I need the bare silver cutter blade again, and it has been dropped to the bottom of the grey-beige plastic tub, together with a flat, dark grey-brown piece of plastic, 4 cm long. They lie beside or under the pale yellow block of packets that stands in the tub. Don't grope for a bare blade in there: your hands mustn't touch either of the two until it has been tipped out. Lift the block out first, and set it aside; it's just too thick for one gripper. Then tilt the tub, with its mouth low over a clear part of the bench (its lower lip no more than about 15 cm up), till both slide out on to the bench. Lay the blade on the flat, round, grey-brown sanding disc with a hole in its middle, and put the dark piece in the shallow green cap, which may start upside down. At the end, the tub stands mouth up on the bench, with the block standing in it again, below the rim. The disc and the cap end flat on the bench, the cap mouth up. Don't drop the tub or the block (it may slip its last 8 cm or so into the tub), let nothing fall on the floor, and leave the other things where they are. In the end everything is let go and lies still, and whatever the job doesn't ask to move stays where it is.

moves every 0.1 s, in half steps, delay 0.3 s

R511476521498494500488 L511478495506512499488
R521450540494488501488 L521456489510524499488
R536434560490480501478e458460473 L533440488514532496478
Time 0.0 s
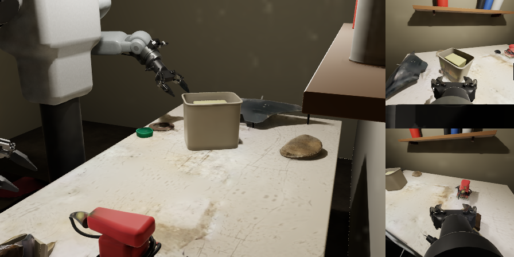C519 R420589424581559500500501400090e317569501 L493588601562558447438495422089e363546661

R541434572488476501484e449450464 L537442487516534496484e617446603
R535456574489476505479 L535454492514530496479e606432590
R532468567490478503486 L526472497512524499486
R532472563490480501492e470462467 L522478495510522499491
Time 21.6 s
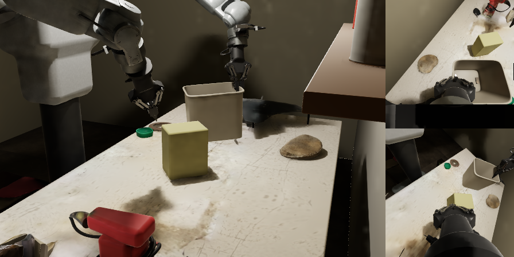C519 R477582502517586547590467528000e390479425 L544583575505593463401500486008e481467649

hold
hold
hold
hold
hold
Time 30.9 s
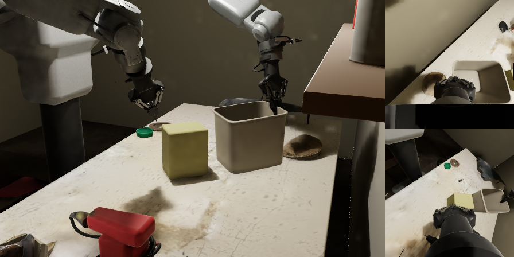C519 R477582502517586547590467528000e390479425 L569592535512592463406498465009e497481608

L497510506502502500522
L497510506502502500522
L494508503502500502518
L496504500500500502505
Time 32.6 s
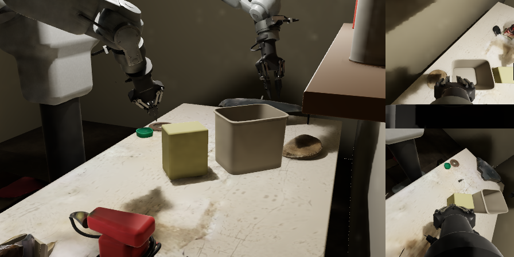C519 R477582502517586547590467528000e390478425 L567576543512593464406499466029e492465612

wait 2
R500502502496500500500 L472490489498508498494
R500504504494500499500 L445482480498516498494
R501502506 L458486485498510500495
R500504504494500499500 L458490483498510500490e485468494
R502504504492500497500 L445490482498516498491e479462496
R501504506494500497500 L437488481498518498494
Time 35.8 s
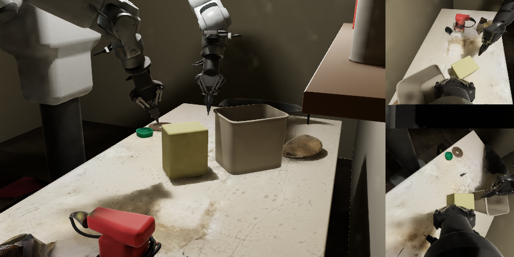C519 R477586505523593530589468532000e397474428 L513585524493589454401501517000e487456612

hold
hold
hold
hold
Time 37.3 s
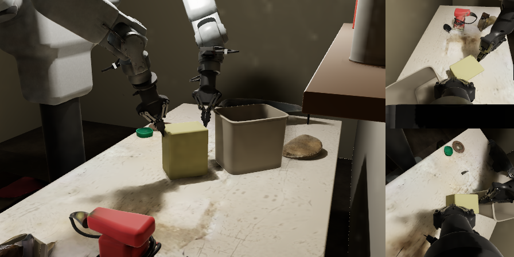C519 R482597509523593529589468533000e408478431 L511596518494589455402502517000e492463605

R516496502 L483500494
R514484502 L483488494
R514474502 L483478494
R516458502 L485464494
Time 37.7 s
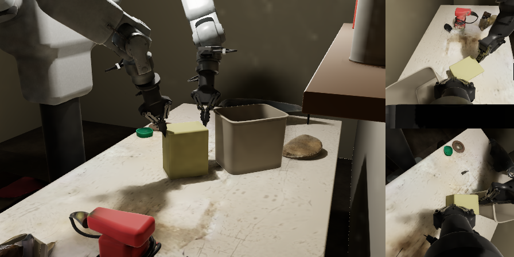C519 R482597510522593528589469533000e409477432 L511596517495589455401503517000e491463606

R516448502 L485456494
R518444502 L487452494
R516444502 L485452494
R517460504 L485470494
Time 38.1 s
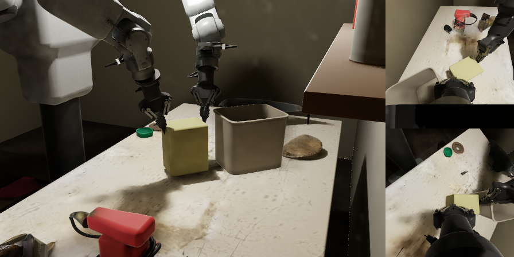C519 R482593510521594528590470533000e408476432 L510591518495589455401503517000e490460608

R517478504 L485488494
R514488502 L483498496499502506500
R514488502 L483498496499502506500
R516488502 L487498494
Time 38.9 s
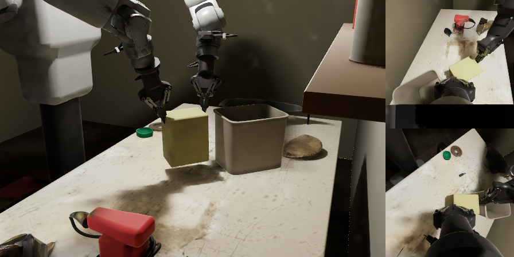C519 R482587510521594528590470533000e405472432 L510585518494589455401502517000e487455610

R516488502 L489498493
R516488502 L489498493
R516488502 L489498495
R516488502 L489498495
R516488502 L489498493
R517456504 L489466493
R517424504 L489434495
R523394503501500494500 L493404493
R520384502501500494500 L491394493
R529380503501500492500 L497390494
R533380504501500492500 L503392496
R560392513501500492500 L529406505
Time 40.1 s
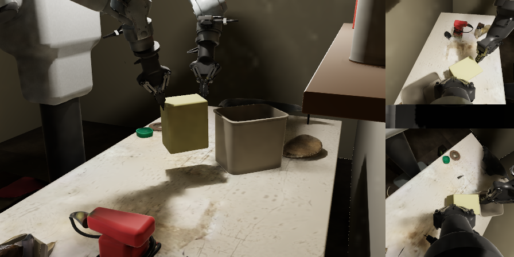C519 R481569510519594528590471533000e401466433 L509566518493589455401501517000e482448614

R583404522501500492500 L554418512
R592434527501500492500 L563446519
R592458527501500492500 L563470519
R578474525 L550486514
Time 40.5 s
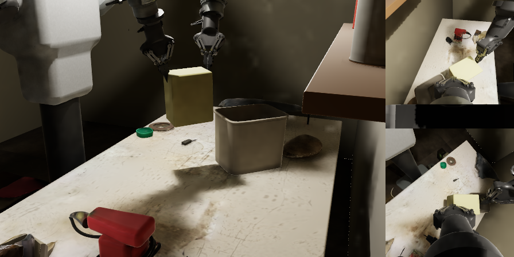C519 R488553512519594529590471533000e401461436 L516551520493589455402501517000e477443617

R578480527 L550492514498500502500
R582482530 L557494517
R576484527 L548496516
R576486527 L548496516
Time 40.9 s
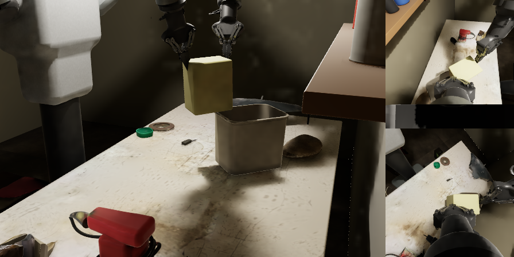C519 R501549516521594528589470534000e412458443 L529546524494589455401502517000e478444617

R582486530 L555496518498500502500
R576486529 L550496514
R574486529502498496500 L550496514
R580484531 L554498516
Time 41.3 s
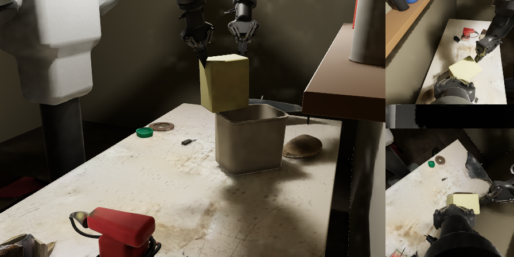C519 R515549521521594528589470534000e423459451 L543546530494589455401502516000e482448615

R574486529 L550498514
R568500528 L544512511
R568514528 L544526511498500502500
R547534522 L523546505
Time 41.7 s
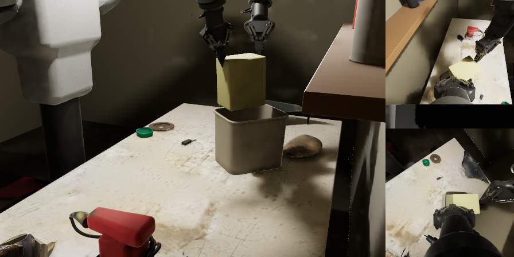C519 R527549525520594528589470535000e432461459 L555546534495589454401502516000e486454613

R526548513e520540498 L500556498
R515558506e514546486 L489566493
R511562509506500497500 L485574494
R509542509 L485556494
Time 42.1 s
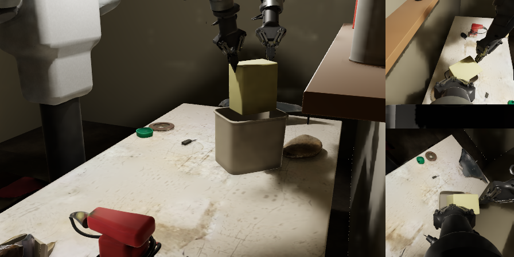C519 R533556526521594527589470535000e438466462 L561554536495589454401503515000e490460611

R511544507 L485556494
R515552506 L489564493
R509552507 L485566494
R511552507 L485564496
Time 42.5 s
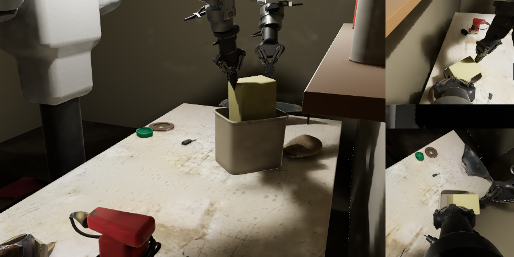C519 R533568527521594528589470535000e440473461 L561565535496589454401503515000e492465610

R515556506e509546495 L489568493
R513552506e509546495 L487564494
R513548508503502496500 L489560493
R517550506503502496500 L493560493
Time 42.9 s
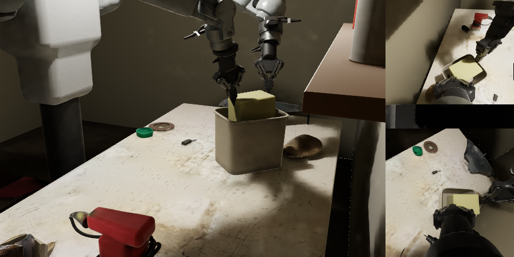C519 R533582527520594528588470536000e442480460 L560579536495589454401502515000e495472609

R513542505 L489554493
R513528505 L489540493
R517512504 L493522491
R517506504e500524496 L493516491
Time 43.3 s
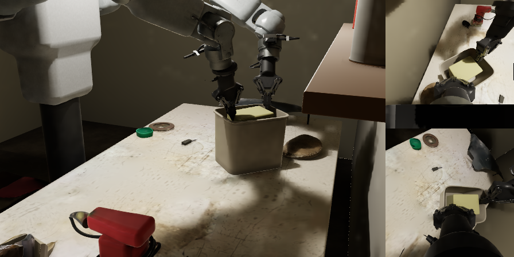C519 R532594527520594529589470535000e444487460 L560591536494589454401501515000e497478607

R514502502e499520494 L489510489
R510500503 L485506490
R502498498 L491506491
R496498497 L497506494
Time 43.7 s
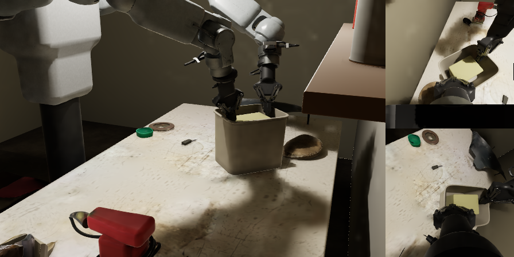C519 R533596527521593529588469536000e444490460 L561594536496589454401502514000e498481606

R491490493 L500498500
R491482491 L505488507
R490454481 L511460523
R485432478e470472467 L515434537
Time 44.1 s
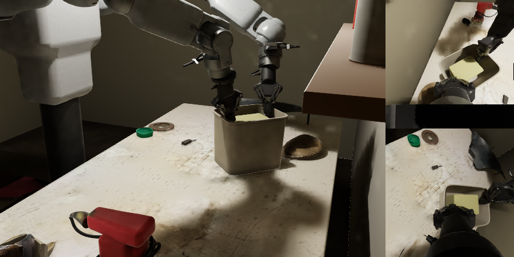C519 R532596527521593529588469535000e443490458 L560595536493588454401501516000e498481606

R487414473e465464464 L515420544
R484412472 L512420547
R489430477502502498540 L511440537502498498540
R494452485500502498540 L511460527502498498540
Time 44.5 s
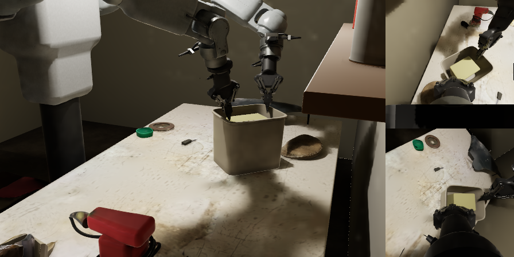C519 R529585523522593529588469535000e439485454 L561584541492588453401500517000e496476610

R493480493500500500534 L504484516502500500533
R498492498502500500514 L507494511502498500514
L507498509
L507498507
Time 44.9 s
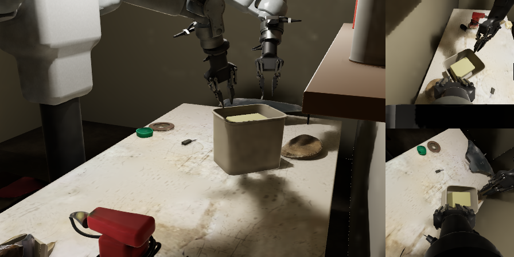C519 R527575520523593529588468535039e435480450 L562575545492588453401500517038e494471614

L507500507
L507500507
L506498503
L504500503
L502500502e501504510
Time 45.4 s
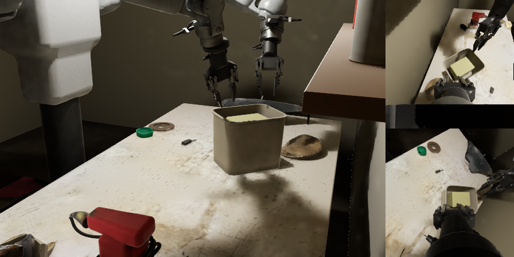C519 R527574520523593529588468534042e434480450 L562575546492588454401500516041e494470614

hold
hold
hold
hold
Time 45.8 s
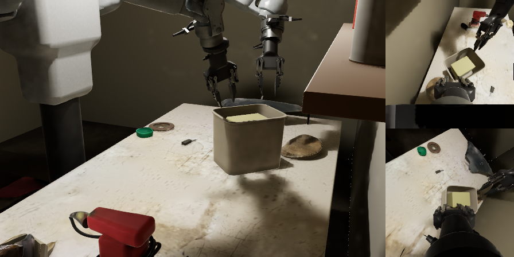C519 R527575520523593530588468534042e434480450 L563574546493589454401501516041e494471615

hold
hold
hold
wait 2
L473500513500508500500
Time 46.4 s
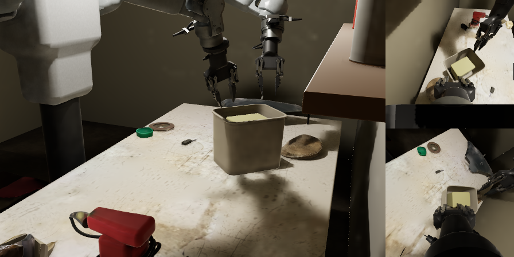C519 R527575520523593530588468534042e434480450 L563575546493589454401500516041e494470616

L445498527498516500500
L454496522498512500500
L452500520500510502500
L440504523500516502500
L435504532498518502500
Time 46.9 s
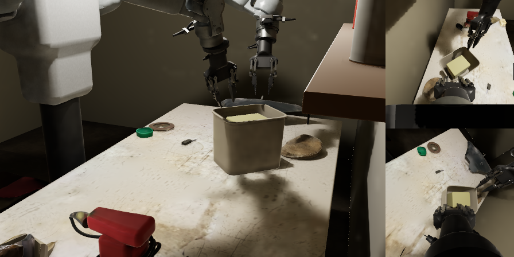C519 R527575520523593530588468534042e434480450 L556575550490588454403501522041e492468621

L435508530498516500500
L433510530498516500500
L431510529498518502500
L435516528500516502500
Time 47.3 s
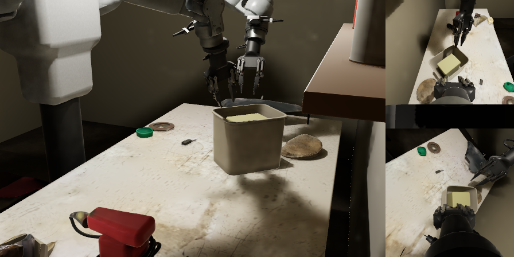C519 R527575520523593530588468534042e434480450 L544576556485588455406501533041e489464627

L437522528500516502500
L437524528498516502500
L443532527498514502500
L444540523500514502500
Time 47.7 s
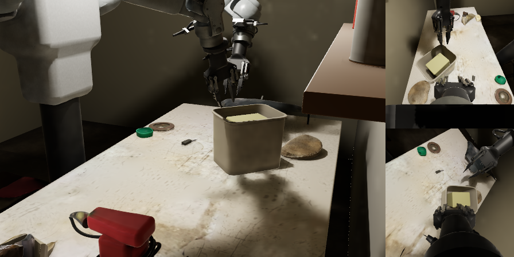C519 R527575520523593530588468534042e434480450 L529580562478588457411500546041e486462634

L446544523500514502500
L448548522498512502500
L452554522498510502500
L452554522500510502500
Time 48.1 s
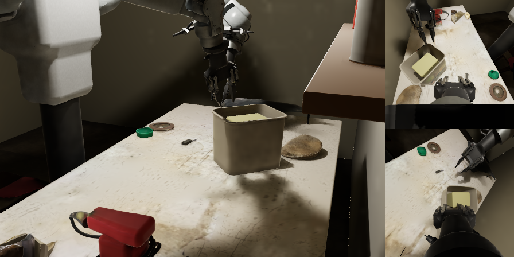C519 R527575520523593530588468534042e434480450 L520587567473587459416500554041e485463638

L456556519500510502500
L458556519500510502500
L462552519500510502500
L475534511500506502500
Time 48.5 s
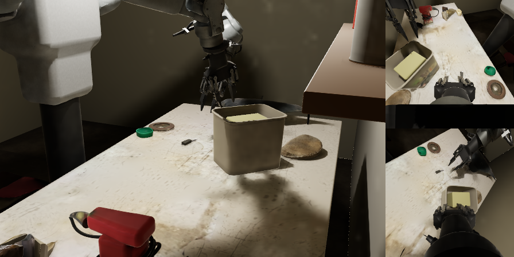C519 R527575520523593530588468534042e434480450 L511598571470587461420500560041e486467639

L481528508500504502500
L483528508
L483528508500504500500
L487522506
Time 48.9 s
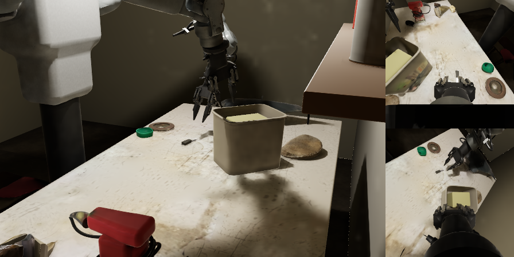C519 R527575520523593530588468534042e434480450 L505606574468587463423499564041e488471638

L489516505500502500500
L491514505500502502500
L490512503498502502500
L495510505
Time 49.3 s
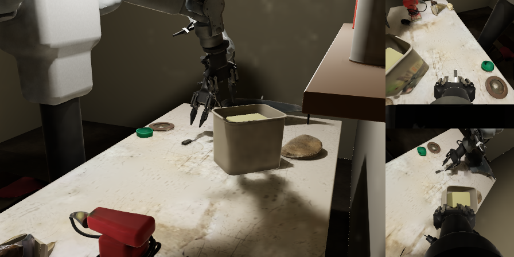C519 R527575520523593530588468534042e434480450 L502611575467587463425499566041e489473638

L496508502500502500500
L496508502
L496508502
L500506502
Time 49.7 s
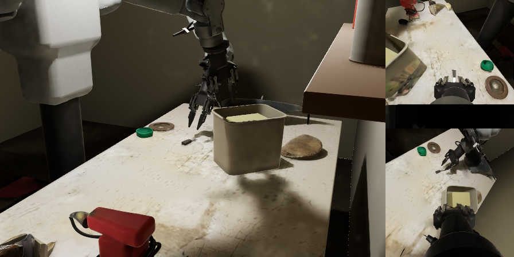C519 R527575520523593530588468534042e434480450 L501613576466587463425499567041e489474638

hold
hold
hold
hold
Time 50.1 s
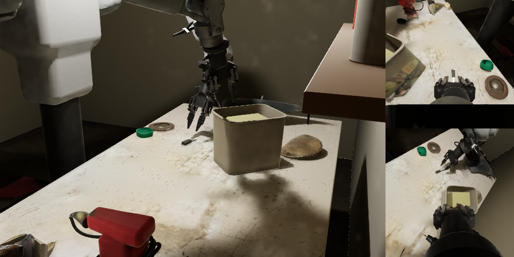C519 R527575520523593530588468534042e434480450 L500614576466587464426499567041e490476637

L493518493500504498500
L484536486
L478542483500504502500
L480540484
L488532485
L489528489
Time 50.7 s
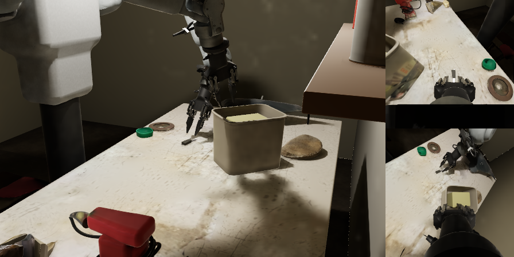C519 R527575520523593530588468534042e434480450 L498620574465587464427499569041e492478635

L495516495500502500460
L498504498500502500460
L502498500500500498472
L500498500500500500484
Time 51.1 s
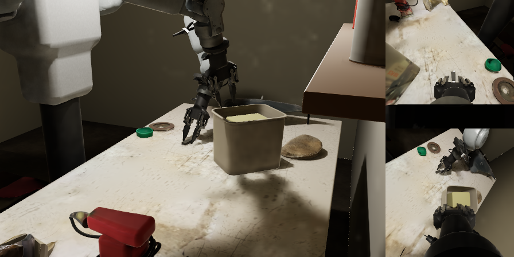C519 R527575520523593530588468534042e434480450 L496626572465586465428499569029e494482632

L500498500500500500484
L500500500500500500484
L500478500
L500456500
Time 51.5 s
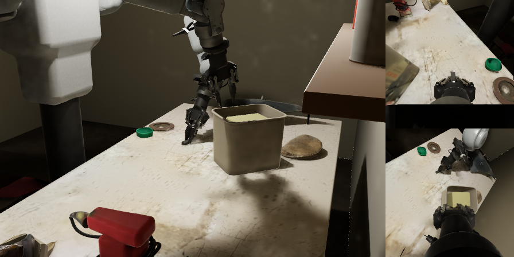C519 R527575520523593530588468534042e434480450 L496626571465587465428499570017e493481632

L502434498
L498424500
L500452498
L498484498
L494500503
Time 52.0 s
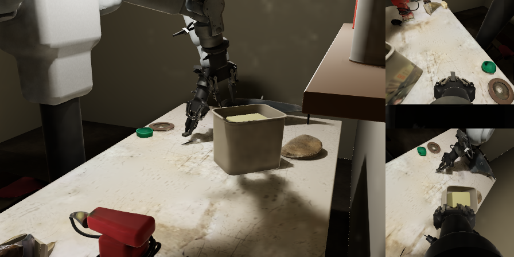C519 R527575520523593530588468534042e434480450 L496614571465587465428499570017e491476635

hold
hold
hold
L482504518502502500490e495498509
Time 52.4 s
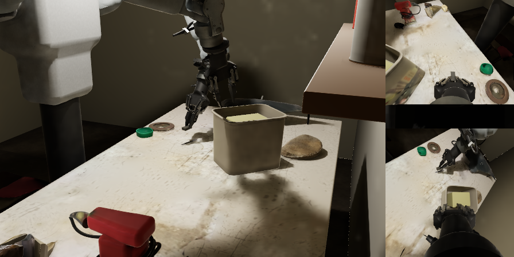C519 R527575520523593530588468534042e434480450 L495612572465587465428499570017e488472639

L441510558506510501490e484492532
L384516593508520501490e469490558
L342512594504526502490e458490572
L323498568497528504490e454494572
L341488535493526505490e459498561
L395486511492516503490e473500540
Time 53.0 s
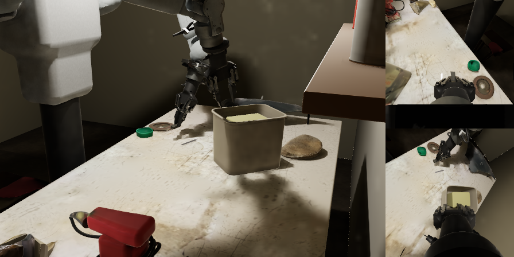C519 R527575520523593530588468534042e434480450 L477615588462589474438497578017e484471646

L455490497494506503490e488500516
L492496497
hold
hold
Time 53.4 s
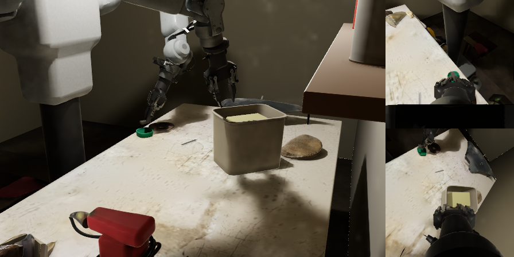C519 R527575520523593530588468534042e434480450 L454613593457587475448499585017e478471655

hold
L502522502
L502542502
L498542504
L500534502
L500530502
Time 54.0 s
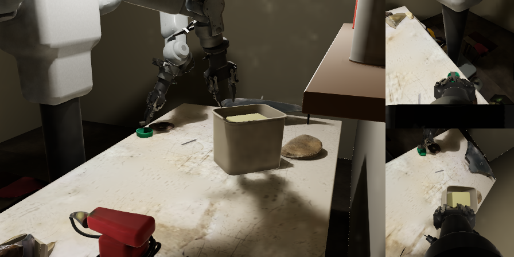C519 R527575520523593530588468534042e434480450 L455617593457586475448499586017e480473655

L500528502
L500522502
L500516500
L500510500
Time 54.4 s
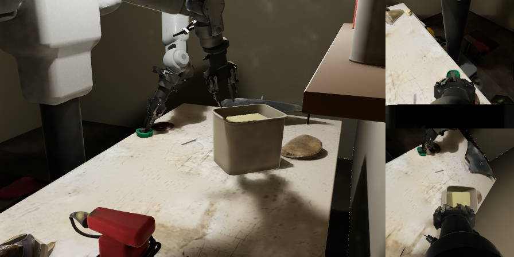C519 R527575520523593530588468534042e434480450 L454623593457586474448499585017e483478653

L500504500
L502502502500500500514
L502502500500500500512
L500500500500500500510
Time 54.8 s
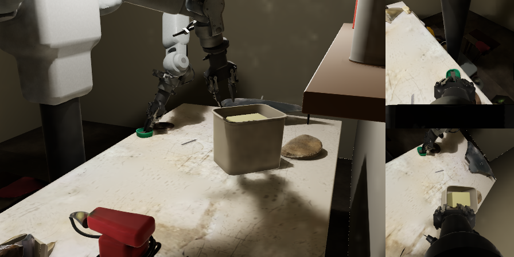C519 R527575520523593530588468534042e434480450 L454625593457586475448499585017e484480652

hold
hold
hold
hold
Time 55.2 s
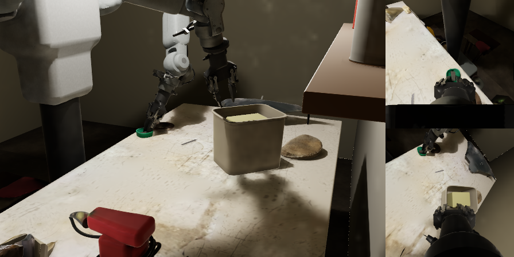C519 R527575520523593530588468534042e434480450 L455625593457586475448499585027e483479653

L500474500
L500450500
L500424498
L496410498
L498442496
L498482498
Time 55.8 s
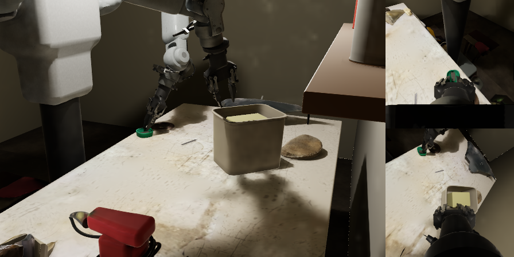C519 R527575520523593530588468534042e434480450 L455614593457587475448499585027e479473655

hold
hold
hold
L530506498505496495500e508496487
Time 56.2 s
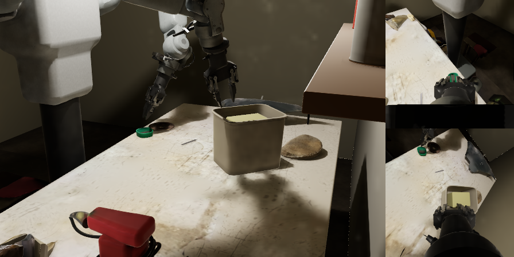C519 R527575520523593530588468534042e434480450 L455609593457587475448499585027e476468656

L608520491516486484500e531492454
L687528467523476475500e554494417
L718524433521470471500e564504396
L690516408515472474500e556512398
L620508423508482483500e538514429
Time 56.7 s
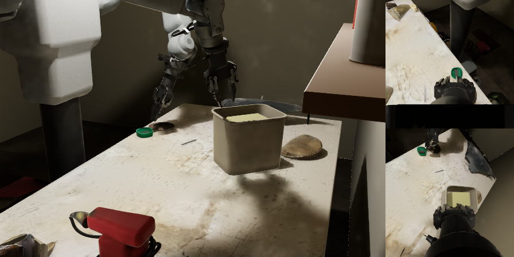C519 R527575520523593530588468534042e434480450 L474612590467592480439496579027e481467649

L548504464501494494500e514508470
L509502495
hold
hold
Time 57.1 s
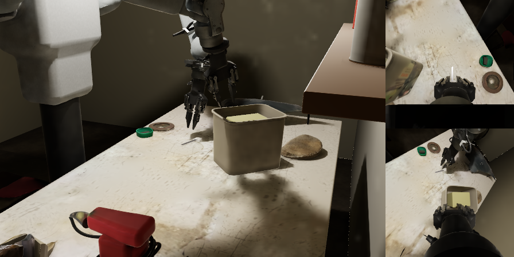C519 R527575520523593530588468534042e434480450 L500614576482597482428499570027e489469634

hold
L496522497
L491538495
L492530497
L496524497
L499524492
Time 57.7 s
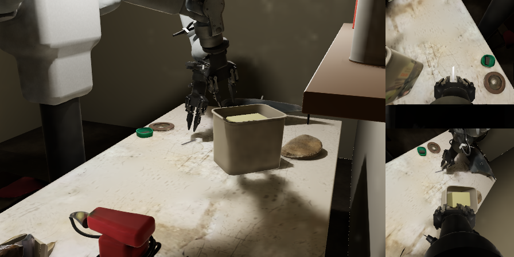C519 R527575520523593530588468534042e434480450 L499618576481597482428499570027e490470633

L495524495
L500518496
L502512498
L502510496
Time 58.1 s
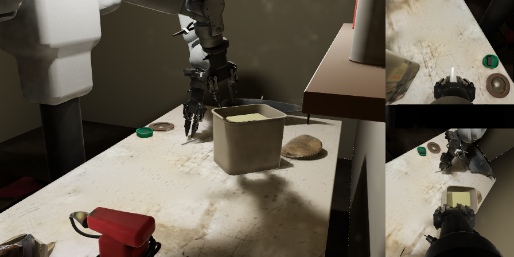C519 R527575520523593530588468534042e434480450 L497623575481597482428499570027e492474631

L502510496
L500510496
L502512496
L502512496
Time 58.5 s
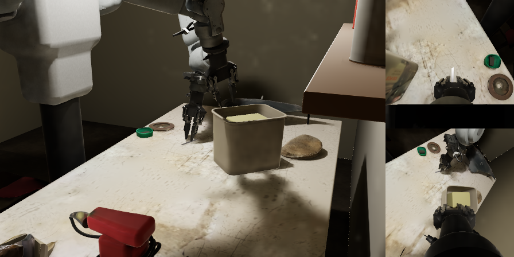C519 R527575520523593530588468534042e434480450 L497625575481596482428498570027e493476629

L502508498
L502504498
L502504500
L502504500
